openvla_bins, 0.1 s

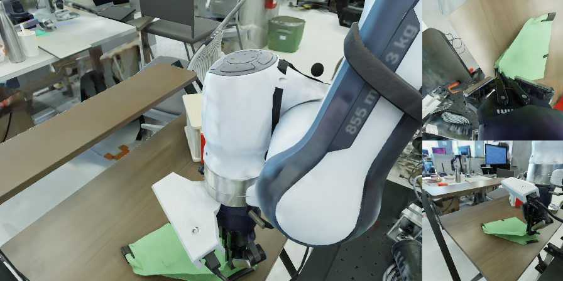R 36 195 536, 1 81 59, -48 -51 72, 9. Camera 528, 0 -80 -60

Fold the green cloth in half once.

128 130 129 128 128 128 0
